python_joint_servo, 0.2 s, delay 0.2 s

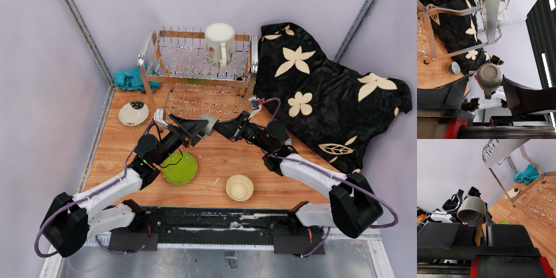R joints 35 73 38 47 -26 46, 269 2 286, 47 87 17, 71 -26 -66, 7. L joints -36 59 28 41 8 -79, 256 43 295, 71 -69 15, -25 -4 97, 88. Camera -178 7 942, 51 2 -86, 2 -100 -2
right.servo_j([0.612, 1.283, 0.656, 0.821, -0.460, 0.811])
right.gripper.move(0.007)
left.servo_j([-0.633, 1.036, 0.487, 0.708, 0.136, -1.379])
left.gripper.move(0.088)

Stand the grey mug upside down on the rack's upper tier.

right.servo_j([0.612, 1.283, 0.656, 0.821, -0.463, 0.811])
right.gripper.move(0.000)
left.servo_j([-0.637, 1.031, 0.494, 0.734, 0.130, -1.380])
